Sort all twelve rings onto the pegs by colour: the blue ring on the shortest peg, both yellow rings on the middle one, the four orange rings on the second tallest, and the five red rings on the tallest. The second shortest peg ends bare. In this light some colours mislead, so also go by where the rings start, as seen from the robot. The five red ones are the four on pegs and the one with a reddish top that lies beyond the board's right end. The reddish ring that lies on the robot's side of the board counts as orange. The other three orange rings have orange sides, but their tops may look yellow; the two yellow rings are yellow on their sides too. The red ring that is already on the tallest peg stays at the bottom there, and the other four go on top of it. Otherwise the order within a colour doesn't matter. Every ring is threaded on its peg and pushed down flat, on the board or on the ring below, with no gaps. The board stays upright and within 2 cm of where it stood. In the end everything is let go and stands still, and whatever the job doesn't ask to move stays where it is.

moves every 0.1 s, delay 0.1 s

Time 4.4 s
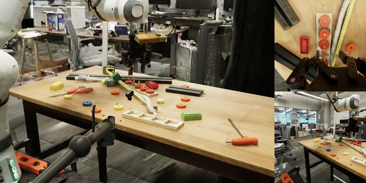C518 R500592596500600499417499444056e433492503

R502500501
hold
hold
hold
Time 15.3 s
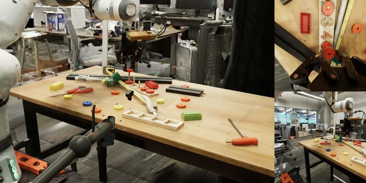C518 R491592613500600499417499444036e433500512

hold
R501503501
R501505501
R501505501
R502505502
R502504503
R502503503
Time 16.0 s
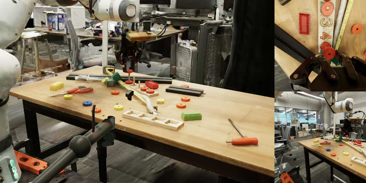C518 R491593613500600498417499444036e433500511

R502503504
R502503504
R502503503
R502504503
R502504502
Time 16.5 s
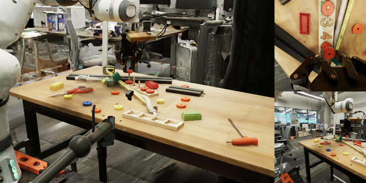C518 R491593613500600499417499444036e433500511

R501503502
R501504502
R501506502
R501509501
R500513500
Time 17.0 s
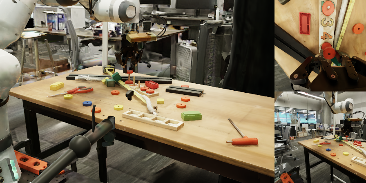C518 R491594613500600499417500444036e433501512

R500517500
R500517500
R501516501
R501514501
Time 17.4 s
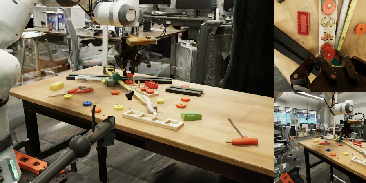C518 R491598613500600499417500444036e433501512

R501511501
R502510501
R502510501
R502510501
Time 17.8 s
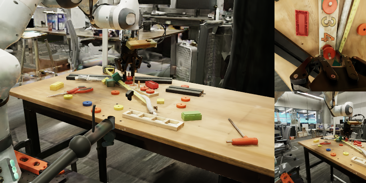C518 R491601613500600499417500444036e434502512

R501509502
R501507502
R501505502
R501503502
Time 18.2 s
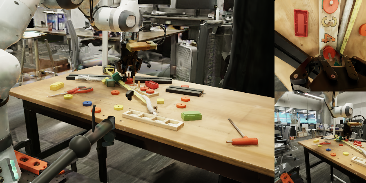C518 R491604613500600499417500444036e434503513

R501502501
R501501501
R501501501
R501501501
R501501501
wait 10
R500501500500500500514
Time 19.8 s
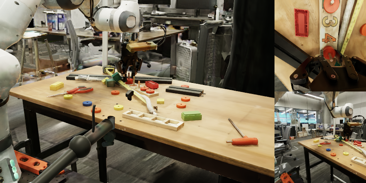C518 R491604613500600500417500444036e434503513

R500501500500500500510
R500501500500500500510
hold
R500496500
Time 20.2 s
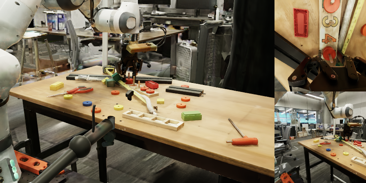C518 R491605613500600499417500444046e434504513

R500495500
R499495500
R499496499
R498497498
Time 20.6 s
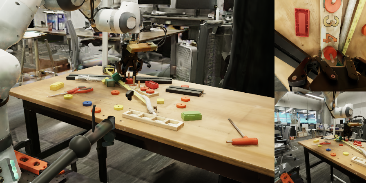C518 R492605614500600500417500444045e434504513

R498498498
R498498498
R497490496
R496482495
R496468495
R496458494
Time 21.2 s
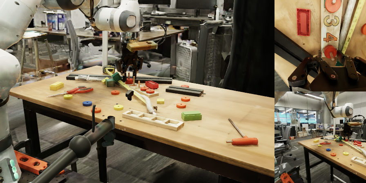C518 R492602614501600501417501444045e434503513

R501459487
R506464481
R515477470499500501510
R521488461499500502510
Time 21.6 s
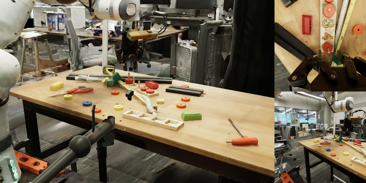C518 R493590612502600501417502444047e433499510

R522496456499500502508
R521501453
R518503456
R515503462
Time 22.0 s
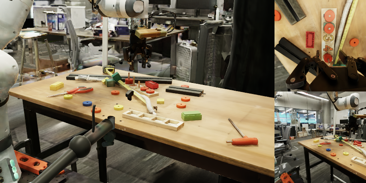C518 R503588599501600499417500444056e435495504

R509502472
R506506478
R503509483
R503511485
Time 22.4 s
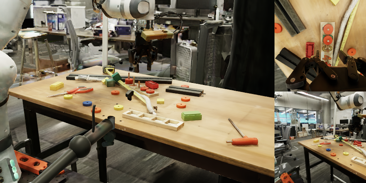C518 R507589593501600499417500444056e436493501

R503511486
R503509488
R501508491
R499508494
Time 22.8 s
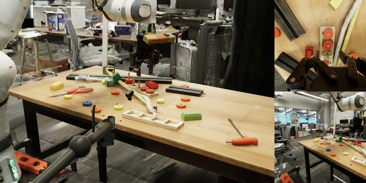C518 R509592590501600499417500444056e436492500

R498509496
R498510496
R498508497
R499506497
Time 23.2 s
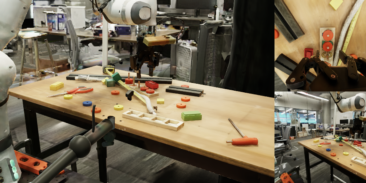C518 R509594589501600499417500444056e437492500

R499504498
R499503498
R499502498
R498501499
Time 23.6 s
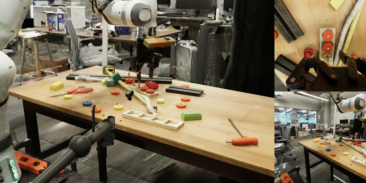C518 R509595588500600500417500444056e437492500

R498499499
R498498500
R498498500
hold
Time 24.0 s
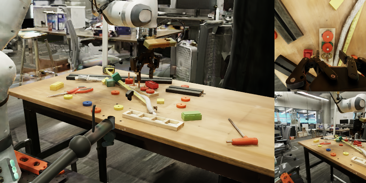C518 R509595588500600500417500444056e436492500

hold
hold
hold
hold
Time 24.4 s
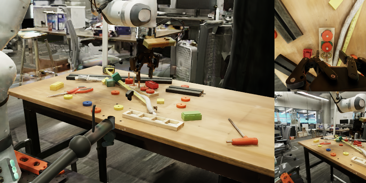C518 R508595588500600500417500444056e436492499

hold
R501506501
R501511501
R501517501
R501520501
R502518502
R503517503
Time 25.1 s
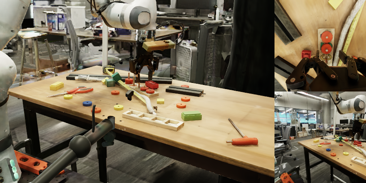C518 R508598587500600500417500444056e436492500

R503516504
R503514504
R503514504
R503513504
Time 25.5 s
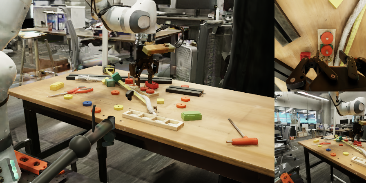C518 R508602587500600500417500444056e437493500

R503513504
R503512504
R503511504
R503510504
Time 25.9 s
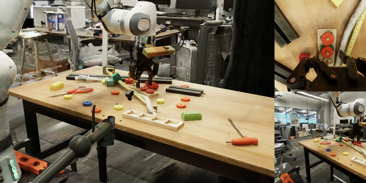C518 R508604587500600500417500444056e437494501

R503508504
R503506504
R503505503
R503505503
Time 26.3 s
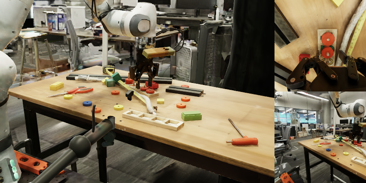C518 R508605587500600500417500444056e438494501

R503505503
R503504503
R503502503
R503500503
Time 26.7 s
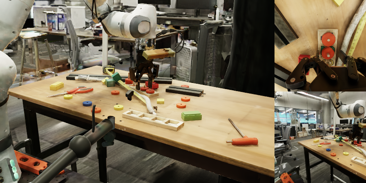C518 R508606588500600500417500444056e438495502

R502498502
R501498501
hold
hold
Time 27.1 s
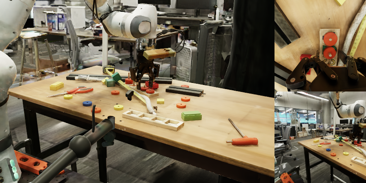C518 R509606588500600501417501444056e438495502

hold
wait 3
R499500499499499500460
R499500499499499500460
R499500499499499500460
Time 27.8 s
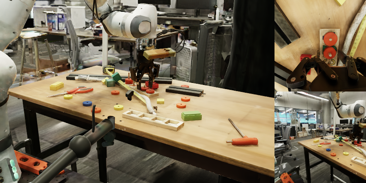C518 R509606588500600500417500444048e438495502

R500500500499499500469
R500500500500500500477
R500500500500500500477
R500500500500500500477
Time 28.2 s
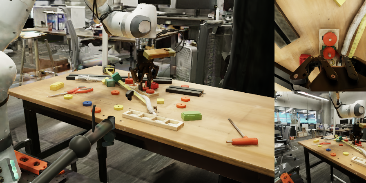C518 R508606588500600500418500443036e438495502

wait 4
R498493498
R496486495
R496471495
R495458494
R494453497
R493454500
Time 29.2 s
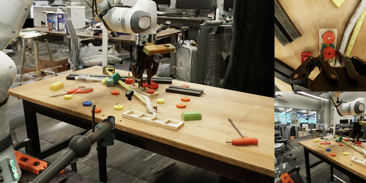C518 R508600588500600499418500443036e437494501

R488463509
R483473517
R478484527
R474491534
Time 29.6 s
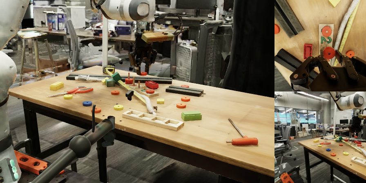C518 R505589592500600500418500442036e435491500

R478496531
R480500534
R483502533
R488502528
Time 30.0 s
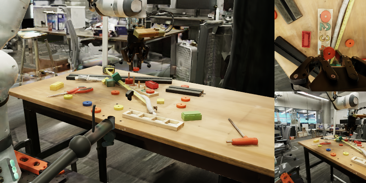C518 R497587601500600500419500442036e433493503

R489503526
R491502523
R492502521
R494501517
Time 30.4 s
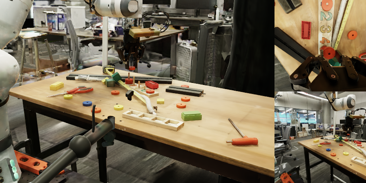C518 R493588608500600500419500442036e433496507

R496504514
R497506510
R498507508
R498507507
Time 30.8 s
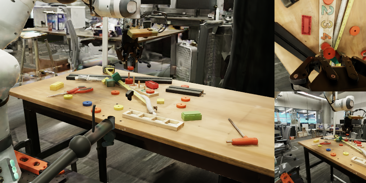C518 R492589612500600500419500442036e433498510

R498508506
R499508505
R499506504
R500503504
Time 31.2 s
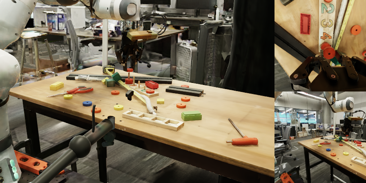C518 R491592612499600499419499442036e433500511

R500501505
R501500505
R501500505
R500500505
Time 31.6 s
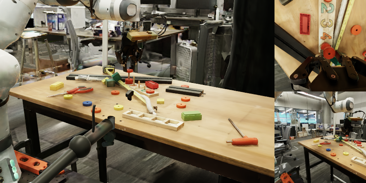C518 R491592612499600499418499442036e433500511

R501501504
R501501503
hold
hold
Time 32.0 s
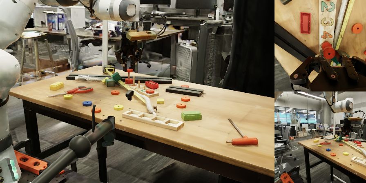C518 R491592613500600500418500443036e433500511

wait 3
R500502499
R500504499
R500504499
R499504499
R499503498
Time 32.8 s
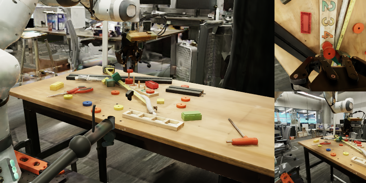C518 R491593614500600500418500443036e434501511

R499502498
R499502498
R499502498
R499502498
R499502498
R499502498
R499502498
R499503498
R499505498
R499509497
R499513497
R499516497
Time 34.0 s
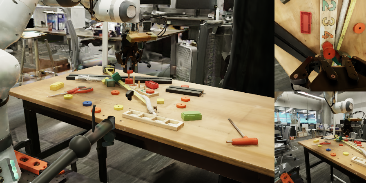C518 R491594614500600500418500443036e434501511

R499519497
R499520497
R499523497
R498526497
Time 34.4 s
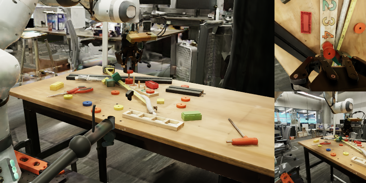C518 R491594614501600500418501443036e433501511

R498528497
R498529497
R498530497
R498530497
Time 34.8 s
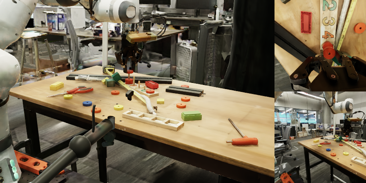C518 R491594614501600501418501443036e433500511

R498530496
R498530496
R498530496
R498530496
R498530496
R498530496
R499530497
R499519497
R499508497
R499504497
R499499497
R499497497
R499495497
R499496497
R499496497
R499496497
R499496497
R499496497
R499496497
R499496498
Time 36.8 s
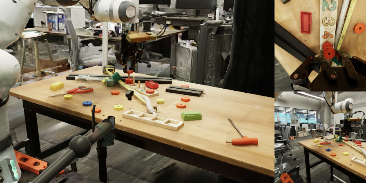C518 R491594614501600500418501443036e433500511

R500496500
R500497501
hold
hold
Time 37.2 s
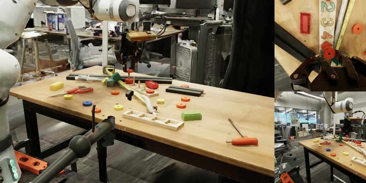C518 R491593613500600499418500443036e433500511

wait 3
R500502501
R500503501
R500504501
R500505501
R500505501
R500504501
R500504501
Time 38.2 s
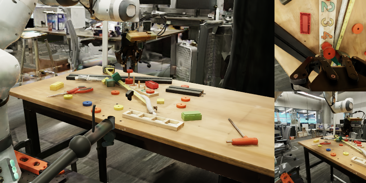C518 R491593613500600499418500443036e433500511

R501504501
R501503501
R501503502
R500502502
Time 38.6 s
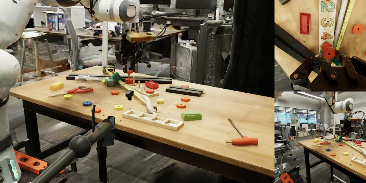C518 R491594613500600499418499443036e434501511

R500502502
R500503502
R501505502
R501508501
R500511500
R500513500
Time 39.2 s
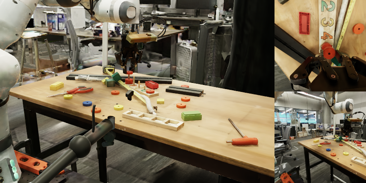C518 R491595613500600499418499443036e434501512

R500513500
R500510500
R500509500
R500508499
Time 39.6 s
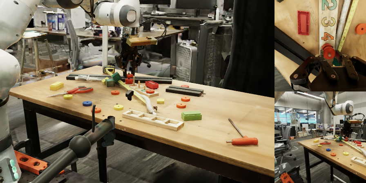C518 R491598613500600499418499443036e434502512

R500508499
R500507499
R500506499
R500504499
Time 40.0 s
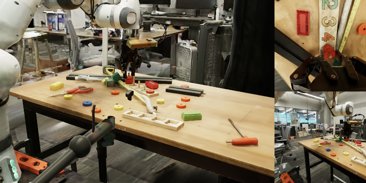C518 R491600613500600499417499444036e435503512

R500502499
R499502499
R499502499
R499502498
R499502498
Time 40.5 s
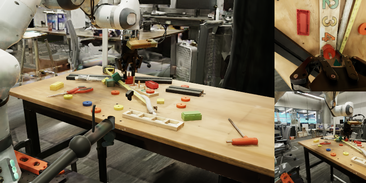C518 R491601614500600500417500444036e435503513

R499501497
R499501497
R499501497
R499501497
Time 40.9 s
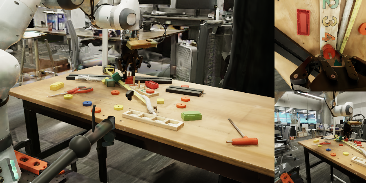C518 R491601614500600500417500444036e435503512

R499501497
R499501497
R499501497
R499501498
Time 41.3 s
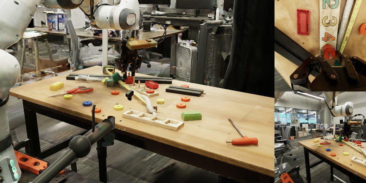C518 R491601614500600500417501444036e434502512

R499501498499500500515
R499501498499500500515
R499501498499500500515
R501498500500500500508
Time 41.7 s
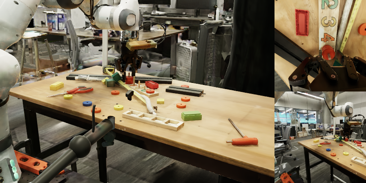C518 R491602613500600499418500443047e434502512

R503494503
R503493504
R503494504
R502495504
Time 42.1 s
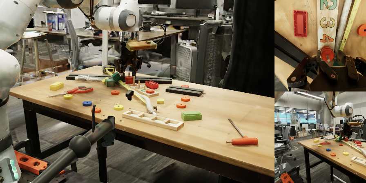C518 R491602612500600499418499443051e434502512

R501497503
R501499502
hold
R499494499
